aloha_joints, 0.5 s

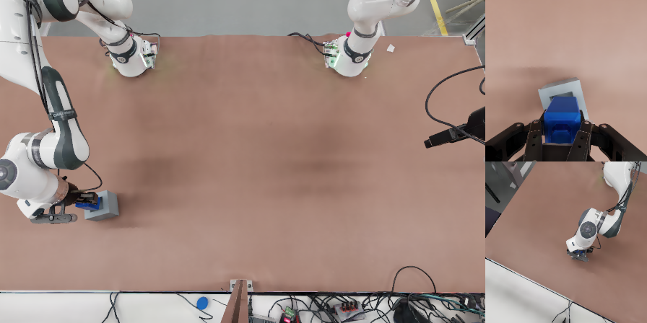R joints -2 33 0 -91 -1 125 -2, 693 -25 133, -1 -3 -100, 3 -100 3, 47. Camera 873 536 1046, -33 0 -94, 1 100 -1
[-0.042, 0.582, 0.008, -1.586, -0.011, 2.180, -0.039, 0.54]

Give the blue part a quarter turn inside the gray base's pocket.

[0.116, 0.582, -0.179, -1.600, 0.108, 2.204, 0.988, 0.08]
